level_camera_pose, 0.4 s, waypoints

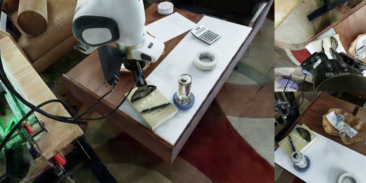R -50 525 434, 1 100 0, -28 0 96, 28. Camera 721, -9 78 61, 99 11 0
R487631359501600500472500596028

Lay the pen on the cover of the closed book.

R486629359500600500472500596028
